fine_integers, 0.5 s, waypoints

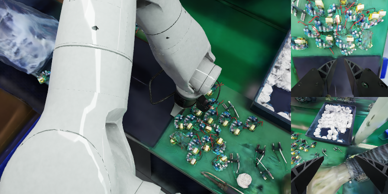R 357 -316 229, 53 14 -83, 25 -97 -1, 89. L 325 181 61, 0 0 -100, -100 2 0, 30. Camera 39 141 805, 31 20 -93, 55 -83 0
35681,-31580,22861,-29131,-3625,-8775,8925,32460,18135,6099,21922,-22462,-2,3021

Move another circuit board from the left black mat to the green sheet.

35681,-31580,22861,-29131,-3625,-8775,8925,25565,36846,6273,22041,-22356,-8,3039
